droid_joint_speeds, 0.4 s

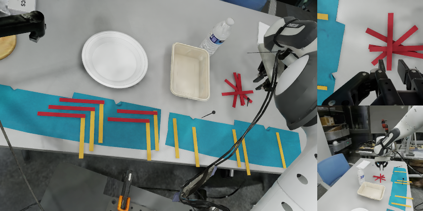R joints -12 50 -8 -85 8 134 40, 671 -227 117, -1 0 -100, 89 45 -1, 27. Camera 53 246 865, 45 -17 -88, 27 -91 31

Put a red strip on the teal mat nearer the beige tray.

[0.08, 0.13, 0.03, -0.08, 0.02, 0.21, 0.08, 0.70]
